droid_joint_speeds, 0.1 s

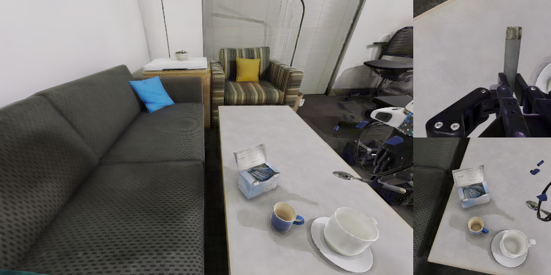R joints -19 61 6 -111 -36 173 -35, 526 -66 135, 2 0 -100, -80 60 -2, 14. Camera 282 464 511, 83 -13 -55, -17 -99 -2

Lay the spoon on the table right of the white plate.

[0.30, 0.38, -0.40, -0.12, 0.22, 0.59, 0.45, 0.99]
